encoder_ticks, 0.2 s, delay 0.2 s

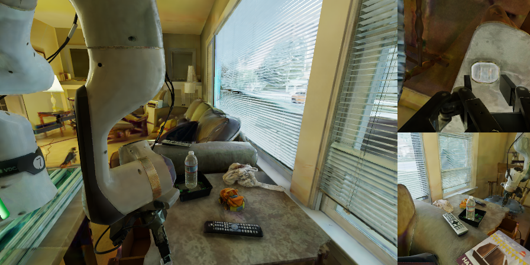R joints -36 47 13 -134 -140 159 100, 361 -97 37, 19 -17 -97, -20 96 -21, 41. Camera 362 -472 520, 24 93 -28, 97 -25 2
1634,2588,2198,521,453,3860,3188,41

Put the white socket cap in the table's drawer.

1630,2626,2195,555,446,3867,3182,37
